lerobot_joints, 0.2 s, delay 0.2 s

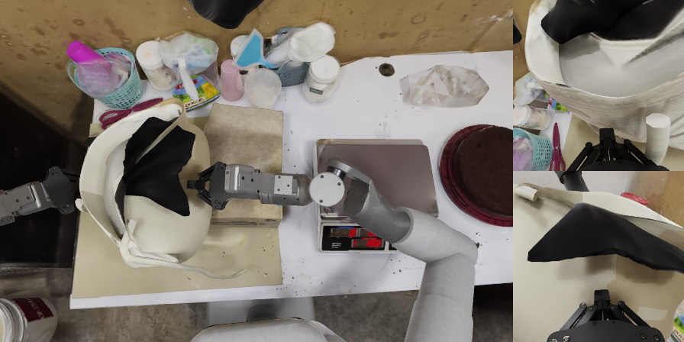R joints 50 35 -48 -120 48 36 23, 348 122 378, 17 96 -20, 97 -12 22, 0. L joints -54 107 46 -106 -59 1 -66, 373 319 361, 43 -69 -58, -90 -24 -37, 0. Camera 174 8 975, 31 -2 -95, -7 -100 0
{"right_j1.pos": 50.0, "right_j2.pos": 34.9, "right_j3.pos": -48.1, "right_j4.pos": -120.4, "right_j5.pos": 48.5, "right_j6.pos": 35.7, "right_j7.pos": 23.4, "right_grip.pos": 0, "left_j1.pos": -54.3, "left_j2.pos": 106.9, "left_j3.pos": 46.2, "left_j4.pos": -106.2, "left_j5.pos": -58.7, "left_j6.pos": 1.4, "left_j7.pos": -66.2, "left_grip.pos": 0}

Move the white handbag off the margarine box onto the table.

{"right_j1.pos": 50.6, "right_j2.pos": 30.2, "right_j3.pos": -50.5, "right_j4.pos": -121.7, "right_j5.pos": 47.8, "right_j6.pos": 37.3, "right_j7.pos": 20.0, "right_grip.pos": 0, "left_j1.pos": -55.8, "left_j2.pos": 110.3, "left_j3.pos": 48.7, "left_j4.pos": -105.8, "left_j5.pos": -61.6, "left_j6.pos": -3.3, "left_j7.pos": -69.2, "left_grip.pos": 0}
